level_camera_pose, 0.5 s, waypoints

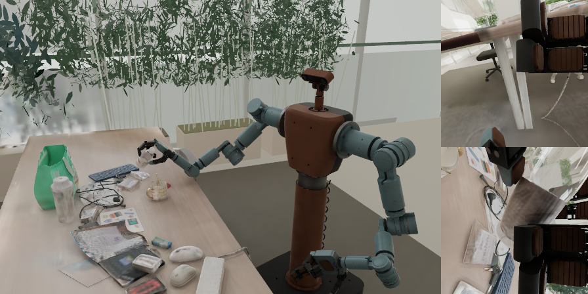R -385 742 1851, -64 64 -42, 77 56 -31, 50, tips -69 -70 109, -85 -134 118, -60 -143 115, -14 -82 62, 5 -92 53. L 367 1031 1227, -47 47 -75, -82 9 57, 147, tips -81 47 121, -118 210 87, -92 222 82, -12 82 61, 8 92 53. Base. Camera 927, 0 34 94, 100 0 0
R404686713436564458577556469050t500500500i500500500m500500500r500500500l500500500 L592758557453547425418509557147t500500500i500500500m500500500r500500500l500500500 B500500500

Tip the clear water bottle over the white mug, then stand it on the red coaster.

R405689711422562488560579511029i500499500
